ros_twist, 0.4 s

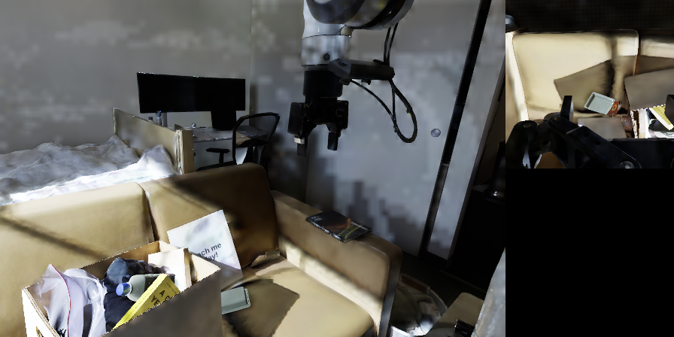R 362 -13 322, 0 -2 -100, 3 100 -2, 88. Camera 16 427 445, 76 -59 -28, -61 -79 2

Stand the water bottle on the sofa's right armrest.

twist: {linear: {x: 0.062, y: 0.078, z: -0.023}, angular: {x: -0.03, y: -0.01, z: 0.31}}
gripper: {position: 0.088}
